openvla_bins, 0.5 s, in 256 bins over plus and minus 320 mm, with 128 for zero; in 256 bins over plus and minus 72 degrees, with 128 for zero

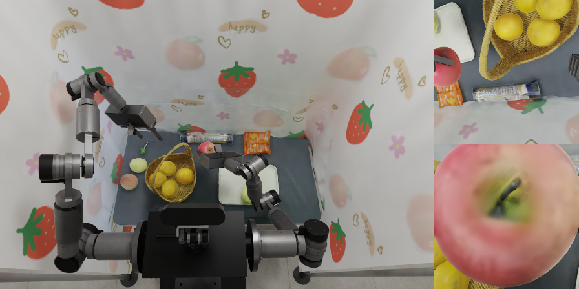R -44 31 1172, -46 -23 86, 88 -6 46, 78. L -265 -29 1018, 31 53 79, -90 -10 42, 92. Camera 1296, 2 -46 -89

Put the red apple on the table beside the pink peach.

96 106 98 143 88 127 104 156 118 123 129 128 94 255
